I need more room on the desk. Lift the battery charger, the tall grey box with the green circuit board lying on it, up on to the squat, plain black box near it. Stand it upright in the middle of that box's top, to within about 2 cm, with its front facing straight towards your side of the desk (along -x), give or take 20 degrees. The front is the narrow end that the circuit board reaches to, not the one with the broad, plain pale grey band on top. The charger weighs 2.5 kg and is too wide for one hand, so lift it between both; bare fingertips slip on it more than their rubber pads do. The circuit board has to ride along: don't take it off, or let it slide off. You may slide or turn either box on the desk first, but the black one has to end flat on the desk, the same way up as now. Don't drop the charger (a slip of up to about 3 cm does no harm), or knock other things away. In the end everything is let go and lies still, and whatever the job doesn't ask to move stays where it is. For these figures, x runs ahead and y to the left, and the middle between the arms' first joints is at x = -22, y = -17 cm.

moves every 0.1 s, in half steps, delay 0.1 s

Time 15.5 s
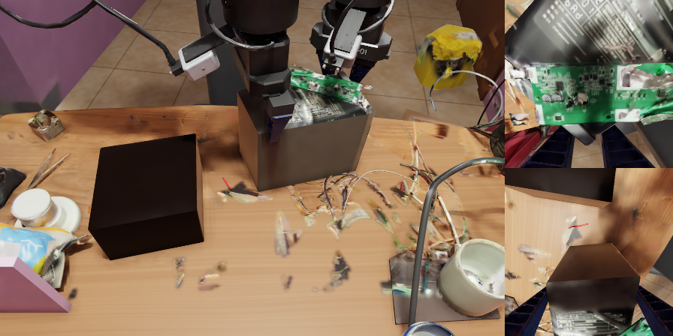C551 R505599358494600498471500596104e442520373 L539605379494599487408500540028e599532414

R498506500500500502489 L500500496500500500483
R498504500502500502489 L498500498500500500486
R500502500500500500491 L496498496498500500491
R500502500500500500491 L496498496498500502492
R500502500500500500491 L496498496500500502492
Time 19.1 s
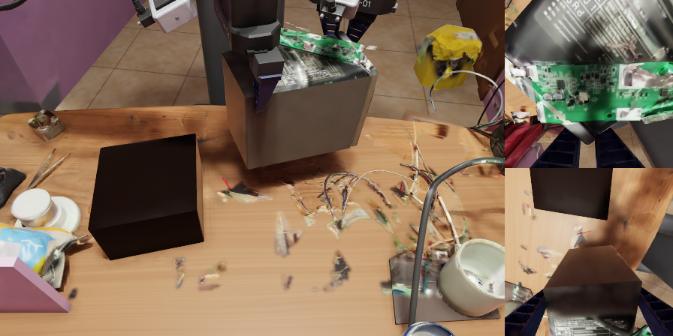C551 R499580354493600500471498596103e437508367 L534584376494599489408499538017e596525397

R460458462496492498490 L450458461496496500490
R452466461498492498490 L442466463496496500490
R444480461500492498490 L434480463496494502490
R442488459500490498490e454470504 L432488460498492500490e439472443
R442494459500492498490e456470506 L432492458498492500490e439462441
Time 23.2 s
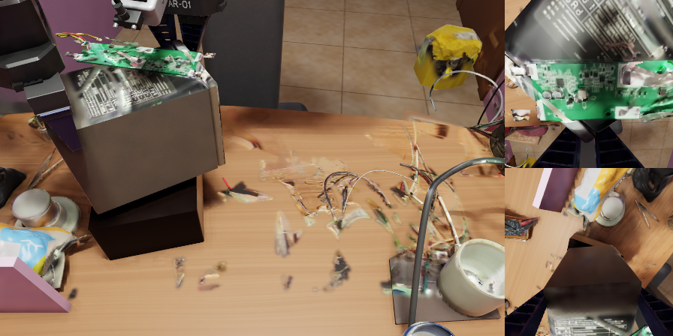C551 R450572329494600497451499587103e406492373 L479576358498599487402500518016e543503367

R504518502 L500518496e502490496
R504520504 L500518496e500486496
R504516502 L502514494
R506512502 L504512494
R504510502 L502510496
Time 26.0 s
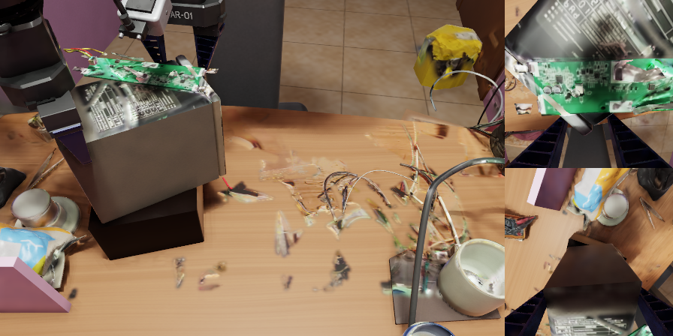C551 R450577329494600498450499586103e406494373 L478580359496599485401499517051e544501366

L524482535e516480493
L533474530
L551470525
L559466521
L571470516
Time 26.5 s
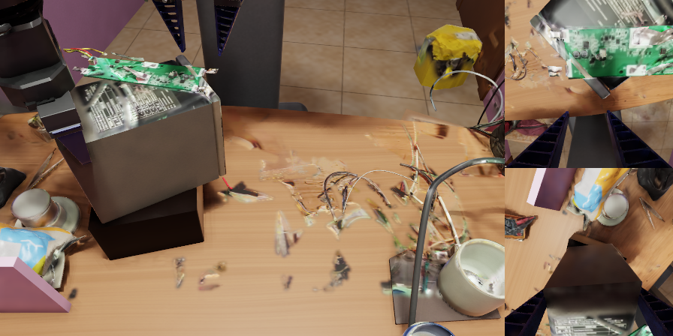C551 R450577329494600498450499587103e407494373 L486573364496599485401499517051e551497364

L575474516
L575482514
L569488514
L555494513
L543498514e538482506
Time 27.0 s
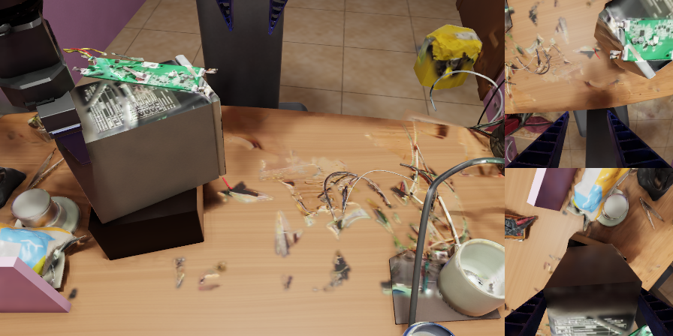C551 R450577329494600498450499587103e407494373 L503566364496599484401499517051e567492364

L529502514e522482503
L522504509
L511506511
L507506510
L505506510
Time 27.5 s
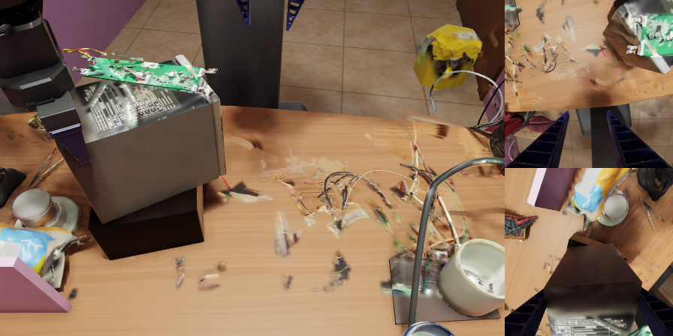C551 R450577329494600497450499587103e407494373 L507565365496599484401499517051e573489365

L505508510
L505506510
L504506508
L504504506
L502502504
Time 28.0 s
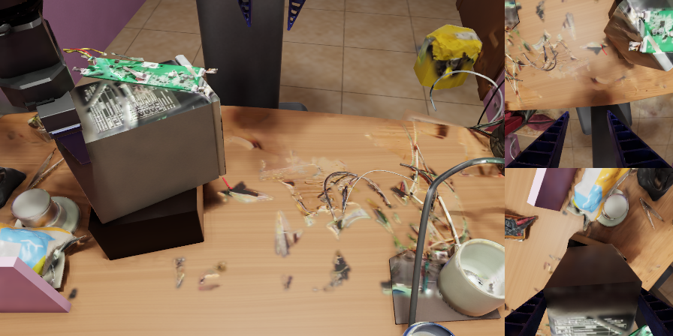C551 R450577329494600497450499586103e407494373 L508565366497599486401499517051e573489365

hold
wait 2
R500500500500498500490
hold
R502500496500490500490
R504500492500484500490
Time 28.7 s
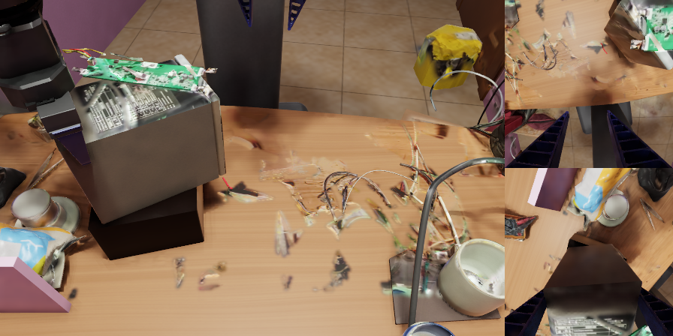C551 R450577328494600497448500586103e407494373 L508566366497599486401499517051e573489365

R507500488500476500490
R511500487500470500490
R513500485500464500490
R515500485500462500490 Le498488498
R515498485502462500490 Le498488498
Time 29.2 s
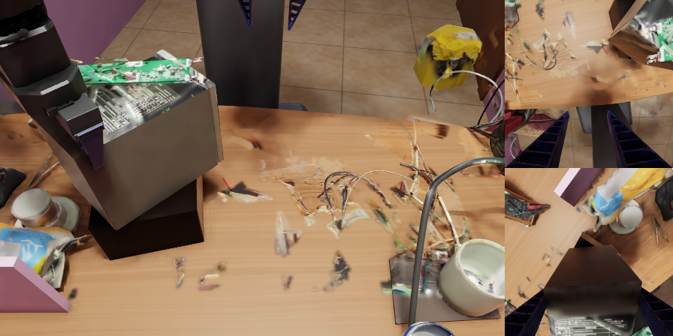C551 R452577325495600495428500570103e410495371 L508566366497599486401499517051e573489365

R517498487502462500490 L500498496
R517498487500462500490
R517498489500462502490
R517498489500462502490
R516498491500462502490
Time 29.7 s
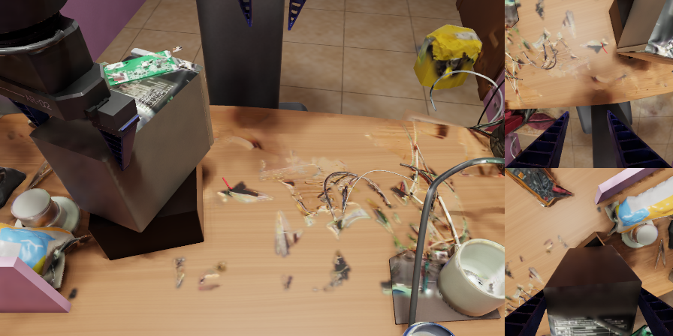C551 R456577321497600494409500541103e415495369 L508566366497599486401499517051e572488365

R518498493500462500490
R524498493502460500490e520510493
R526500497502462500490e520512493
R528500499500466498490
R524500501500472498490
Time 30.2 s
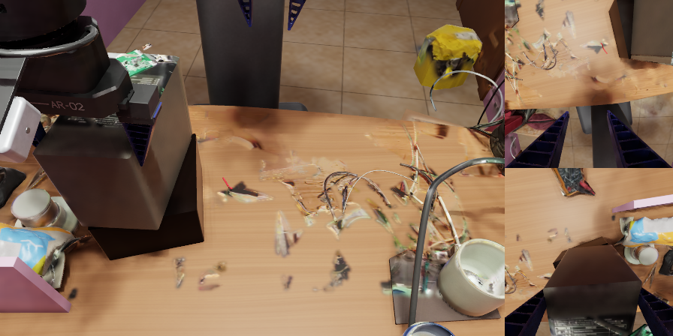C551 R459577319498600493400499508103e419496367 L508566366497599486401499517051e572488365

R520500503502478498490
R514500505502488498490
R512500505502494498490
R510498505
R510500507
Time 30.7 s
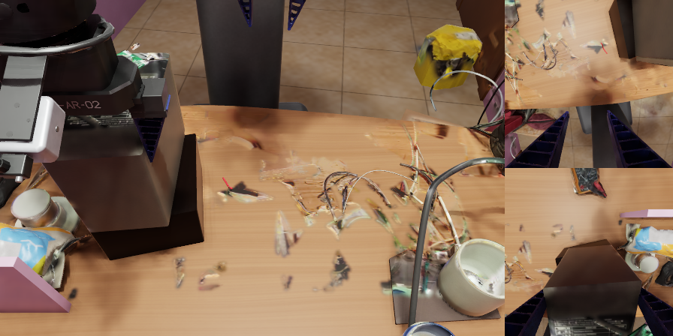C551 R461577318499600493400499497103e420496366 L508566366497599486401499517051e572488365

R510500507
R510498507
R510498505
R508500504
R506500502
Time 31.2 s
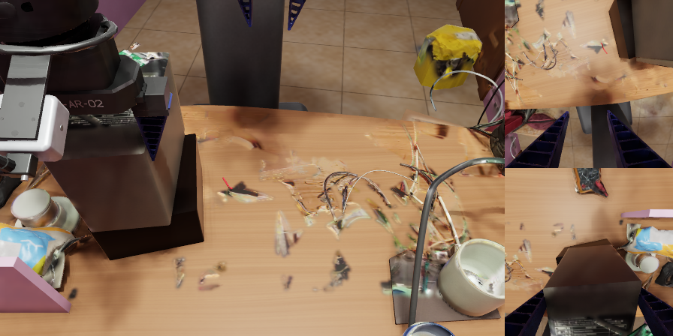C551 R461577319499600493400499495103e421496366 L508566366497599486401499517051e572488365

R506500502
R506500502
R504500502
R504500502
R504500502
R504500502
R504500502
R504500502
R504500502
R502500500500500500514
R500500500
R500498498
R498496494
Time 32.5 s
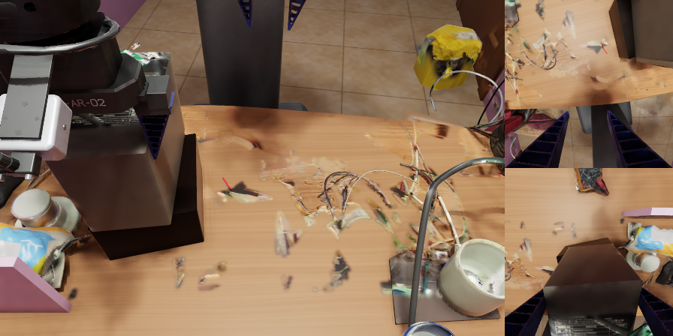C551 R462577319500600494400499495104e421496366 L508566366497599486401499517051e572488365

R499490490
R499484484
R499476476
R499470472
R500462468
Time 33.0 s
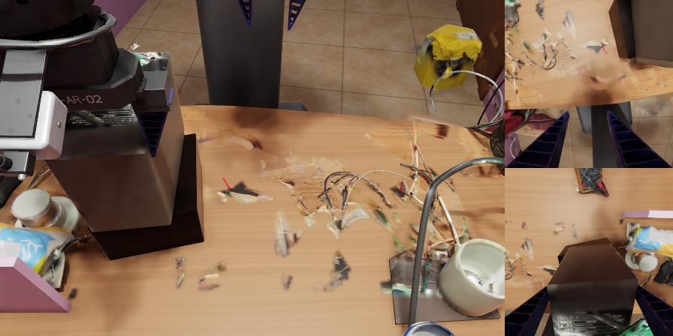C551 R462574318500600495400499495104e423494365 L508566366497599486401499517051e572488365

R498456466
R498452468
R498452470
R495458476
R495464480
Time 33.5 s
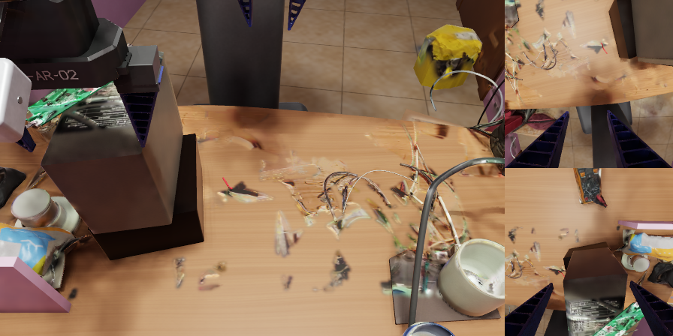C551 R462564312500600495400500495104e426489363 L508566366497599486401499517051e572488365

R495476486
R495484488
R494492492
R494494492
R494496494
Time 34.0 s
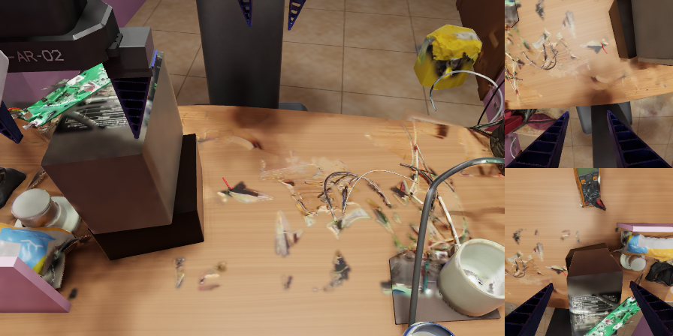C551 R463560310500600495400500495104e428487363 L508566366497599486401499517051e572488365

R494496494
R494496494
R494496492
R494498494
R496500496
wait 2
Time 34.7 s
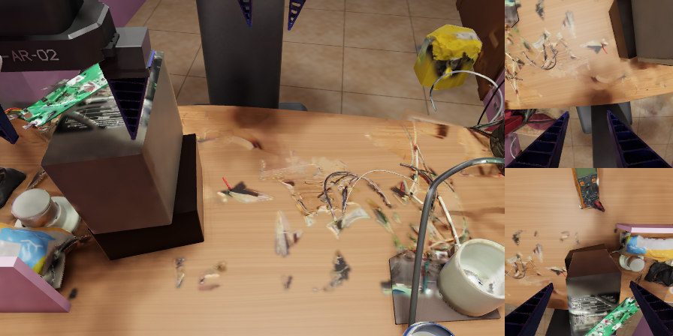C551 R462560310500600494400499495104e428487363 L508566366497599486401499517051e572488365

hold
hold
hold
hold
hold
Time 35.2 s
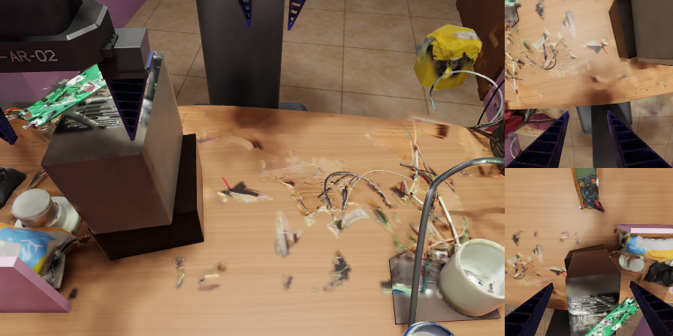C551 R462560310500600494400499495104e428487363 L508566366497599486401499517051e572488365

hold
hold
hold
hold
hold
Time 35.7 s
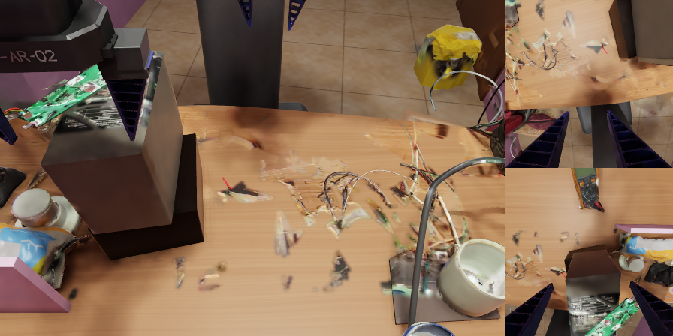C551 R462560310500600494400499495104e428487363 L508566366497599486401499517051e572488365

done
